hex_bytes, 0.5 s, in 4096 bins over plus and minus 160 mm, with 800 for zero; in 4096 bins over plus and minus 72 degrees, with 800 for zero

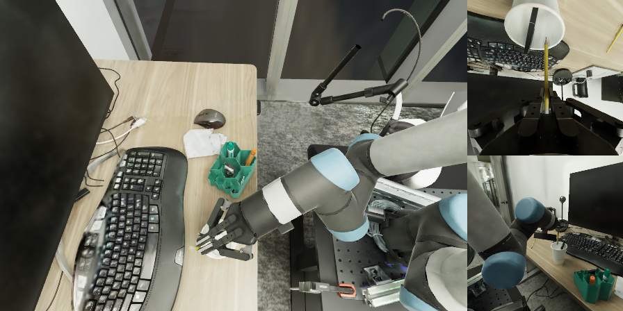R -53 521 75, -81 46 -36, 41 1 -91, 7. Camera 727, 0 89 46, 100 0 0

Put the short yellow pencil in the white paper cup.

AD48008B8800800800FF0
